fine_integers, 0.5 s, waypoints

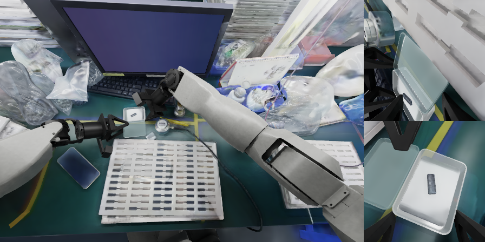R 569 -74 18, -3 71 -71, 99 13 9, 68. L 529 18 27, 7 -78 -62, -6 62 -78, 43. Base. Camera 264 -91 597, 34 -19 -92, -36 -93 6
56938,-7404,1808,-16116,-19138,-7613,6754,52900,1801,2673,-1228,27948,-13521,4331,0,0,0

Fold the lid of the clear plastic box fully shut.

56903,-7456,1798,-16107,-19152,-7578,6110,51574,1284,4304,-1105,27905,-13472,4332,0,0,-4
